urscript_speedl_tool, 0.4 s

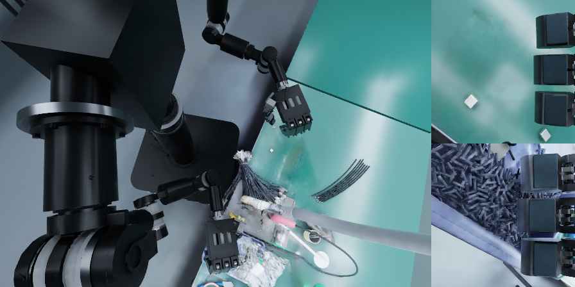R 40 904 -147, -15 98 -15, 48 21 85, 13, tips -114 -72 124, -90 -88 119, -67 -106 120, -45 -125 113. L 275 816 357, 2 99 12, 83 5 -55, 31, tips -112 68 129, -101 102 127, -78 123 128, -54 140 120. Base. Camera 920, 0 95 32, 100 0 0

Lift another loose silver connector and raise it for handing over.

speedl(in_tool([0.002, -0.002, -0.005, 0.00, 0.00, -0.01]), a=5) # right
rq_move(226) # right
set_thumb([0.000, 0.000, 0.000]) # right
set_index([0.000, 0.000, 0.000]) # right
set_middle([0.000, 0.000, 0.000]) # right
set_ring([0.000, 0.000, 0.000]) # right
speedl(in_tool([0.000, 0.000, 0.000, 0.00, 0.00, 0.00]), a=5) # left
rq_move(187) # left
set_thumb([0.000, 0.000, 0.000]) # left
set_index([0.000, 0.000, 0.000]) # left
set_middle([0.000, 0.000, 0.000]) # left
set_ring([0.000, 0.000, 0.000]) # left
set_base([0.000, 0.000, 0.000])
